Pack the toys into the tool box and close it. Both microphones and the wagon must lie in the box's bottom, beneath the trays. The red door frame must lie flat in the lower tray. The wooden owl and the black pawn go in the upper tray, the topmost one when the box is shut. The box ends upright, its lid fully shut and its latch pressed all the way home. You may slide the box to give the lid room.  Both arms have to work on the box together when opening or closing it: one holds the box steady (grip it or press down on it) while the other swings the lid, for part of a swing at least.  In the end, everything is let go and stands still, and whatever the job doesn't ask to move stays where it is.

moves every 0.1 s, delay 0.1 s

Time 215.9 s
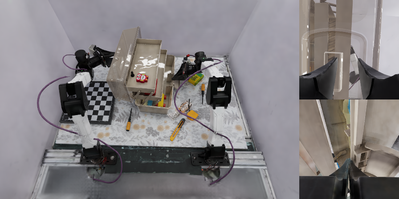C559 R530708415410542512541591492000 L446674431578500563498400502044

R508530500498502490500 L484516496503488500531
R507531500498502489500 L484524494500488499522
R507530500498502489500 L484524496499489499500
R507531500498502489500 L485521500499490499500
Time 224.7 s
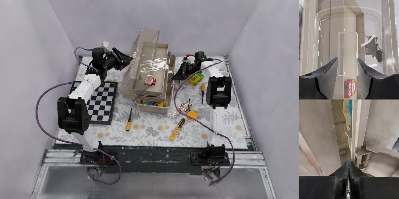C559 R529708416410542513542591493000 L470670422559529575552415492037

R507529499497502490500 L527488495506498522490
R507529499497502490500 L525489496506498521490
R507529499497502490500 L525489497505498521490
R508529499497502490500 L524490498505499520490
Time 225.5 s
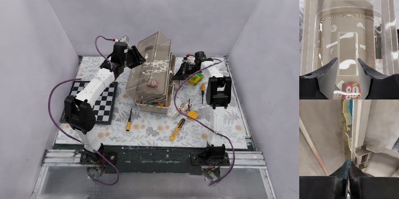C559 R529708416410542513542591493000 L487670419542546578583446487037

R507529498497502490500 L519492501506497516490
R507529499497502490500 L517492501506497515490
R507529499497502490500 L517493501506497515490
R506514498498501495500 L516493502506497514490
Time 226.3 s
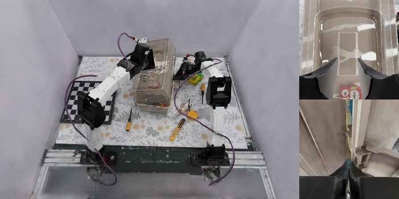C559 R529708416410542513542591493000 L497675417528553580595472485037

R542483493502499508500 L509494503505497510490
R551486494502499508500 L508495503505497511490
R540486495503498507500 L505493504505497508490
R535487492503497507500 L503495504504497507490
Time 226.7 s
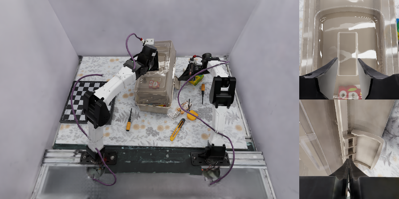C559 R544709415410541514540591491000 L501677417522555581597483485037

R531487489503497507500 L501496503504497506490
R526485490504497507500 L500495503503497505490
R518483493504499507500 L500499503502497506490
R509480495504499507500 L500502502501497507490
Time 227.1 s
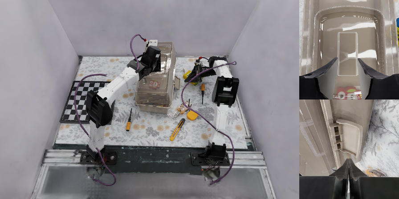C559 R552712413409540512540591492000 L503678416519555581598488485037

R500477497504499506500 L500506501501497508490
R498477499504500506500 L499509500500498509490
R498478501504500506500 L498512500499498509490
R498478502504500506500 L497516500499498509490
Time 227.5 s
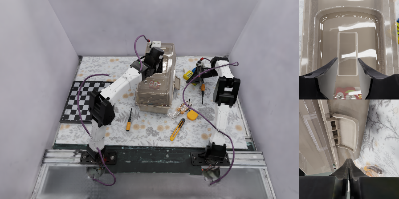C559 R553712412409540511539592493000 L504680416516555582599494485037

R498479502504500506500 L496516500498498508490
R499483502503501504500 L496518499498498507490
R500490500501501503500 L495520499497498506490
R501494500 L495522499497499506490
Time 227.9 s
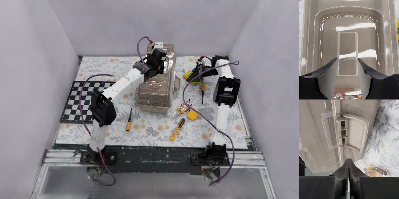C559 R552708413407535512535594496000 L505681416514555583599497485037

R501496499 L495525499497499506490
R501497499 L495528499497499506490
R502497499 L494528499497498506490
R502497499 L493528499496499505490
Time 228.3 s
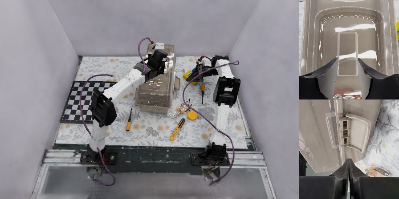C559 R552708412407534512534594496000 L506681416513553584599499485037

R501497500 L493528499495499505490
R501498500 L493528499495499505490
L493528499494499505490
L493528499494499505490
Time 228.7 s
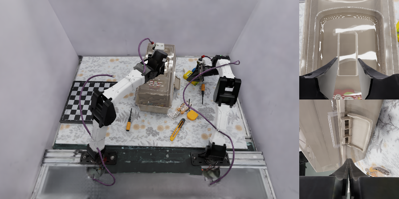C559 R552706412407534513534594496000 L506681416513552584599499485037

R500502500 L493528499494499505490
R500502500 L494528499494499505490
R500502500 L493528499494499505490
R500502500 L494528499494499505490
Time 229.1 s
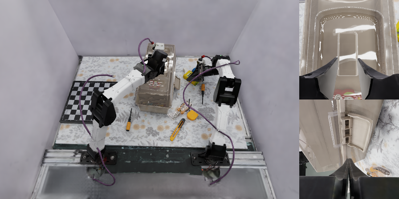C559 R552706412407534513534594496000 L506681416513552584599499485037

L493528499494499505490
L494528499494499505490
L493528499494499505490
L494528499494499505490
L494528499494499505490
L493528499494499505490
L493528499494499505490
R500517499500500493500 L497533494492501506490
R501532497499501487500 L501538489489503506490
R501530498499501488500 L501538489489503506490
R498530500501501486500 L504543484487505506490
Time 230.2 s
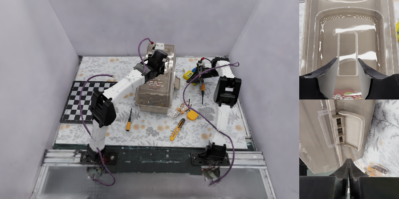C559 R553713410409540512539591490000 L506681416513552584599499485037

R496527503503500486500 L505547482485506507490
R495524501502500487500 L505549481484506507490
R494522502503499488500 L504548481484506507490
R494520503503499490500 L504548481485506507490
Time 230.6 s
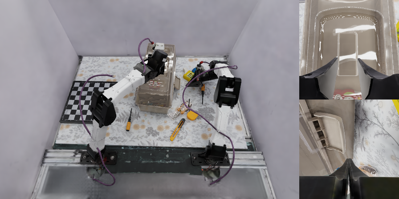C559 R552720409414549512548587490000 L506681416513552584599499485037

R494517502502500491500 L504548482485506507490
R495514503502500493500 L504548482485506507490
R496509503502500494500 L504548481484506507490
R496507504503500495500 L504548481484506507490
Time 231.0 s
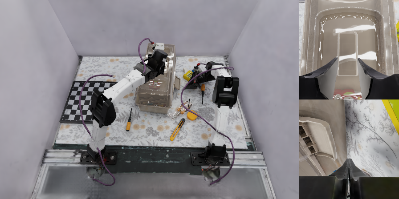C559 R550725409417554511553584490000 L506681416513552584599499485037

R495506504502500496500 L504548482485506507490
R493507503502499496500 L504548482485506507490
R492507504502499496500 L504548481485506507490
R492506503501499497500 L504548481484506507490
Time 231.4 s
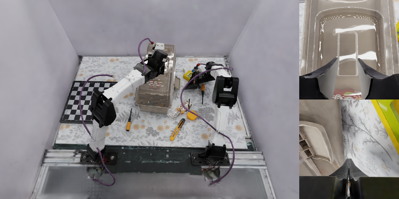C559 R550726409418556513555583490000 L506681416513552584599499485037

R494505502 L504548481484506507490
R497503502 L504548481485506507490
R498503501 L504548481484506507490
R499503502 L504548482485506507490
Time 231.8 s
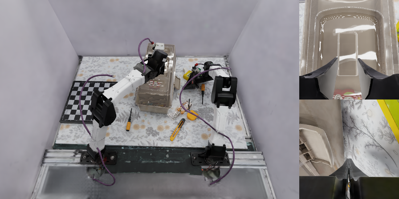C559 R548727409418556512556583491000 L506681416513552584599499485037

R499503502 L504548482485506507490
R499503501 L504548481485506507490
R498502501 L504548482484506507490
R499502501 L504548481484506507490
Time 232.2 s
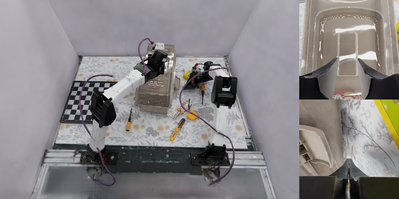C559 R548727410419558512557582491000 L506681416513552584599499485037

L504548481485506507490
L504548481485506507490
L504548482484506507490
R492500501 L504548482484506507490
R484499502 L504548481485506507490
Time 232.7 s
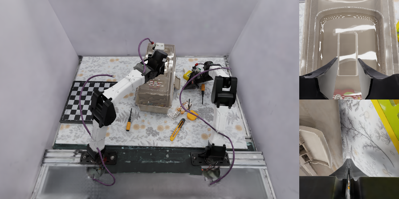C559 R548727410419558512557582491000 L506681416513552584599499485037

R479498503 L504548481485506507490
R477496502 L504548481485506507490
R487490501500501503500 L504548482484506507490
R496485501501501505500 L504548482484506507490
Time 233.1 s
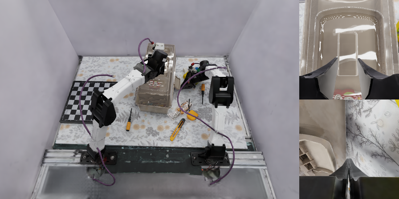C559 R541728410419558510557582492000 L506681416513552584599499485037

R506477502502502508500 L504548481485506507490
R511470503503501511500 L504548481485506507490
R510462504503501518500 L504548481485506507490
R507456506504500523500 L504548482485506507490
